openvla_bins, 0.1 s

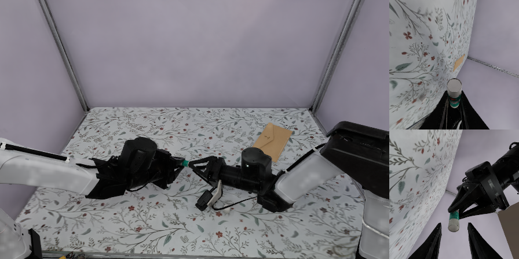R 2 115 662, -91 -16 39, -27 -49 -83, 44. L -44 104 677, 64 -7 77, 11 -98 -19, 18. Camera 646, -2 -76 -65

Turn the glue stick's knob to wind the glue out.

128 128 128 128 128 128 119 128 128 128 128 128 128 0
